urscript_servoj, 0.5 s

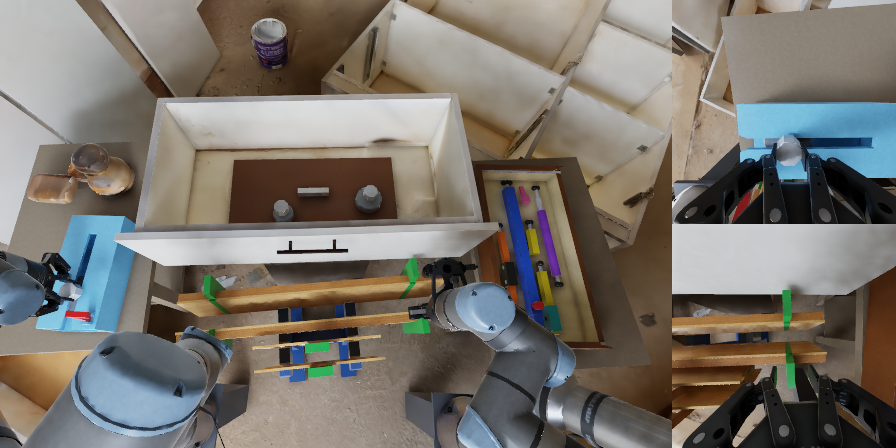R joints -34 -54 -144 -68 86 48, 266 -231 641, 10 1 -99, 13 -99 0, 52. L joints -25 -78 -128 -65 90 -26, 274 618 654, 0 -1 -100, 100 1 0, 37. Camera 148 6 1476, 37 -1 -93, 4 -100 2
servoj([-0.5983, -0.9491, -2.5064, -1.1886, 1.4937, 0.8364]) # right
rq_move(103) # right
servoj([-0.4307, -1.3527, -2.2298, -1.1355, 1.5675, -0.4525]) # left
rq_move(146) # left

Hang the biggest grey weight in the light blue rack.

rq_move(104) # right
servoj([-0.5280, -1.4402, -2.1604, -1.1143, 1.5660, -0.5503]) # left
rq_move(255) # left
